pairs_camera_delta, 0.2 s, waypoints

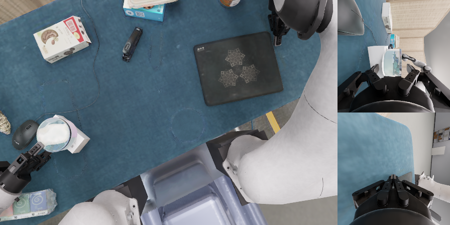R 382 -255 808, 20 77 61, 9 60 -79, 1. L -376 103 712, 66 -74 16, 5 -17 -98, 85. Camera 799, -1 -11 -99

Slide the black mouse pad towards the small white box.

R: position x=-28 y=+9 z=-6 rotation rx=+1.1 ry=+0.0 rz=-1.0 grip=-1 | L: rotation rx=+0.0 ry=+0.0 rz=-0.1 grip=+1
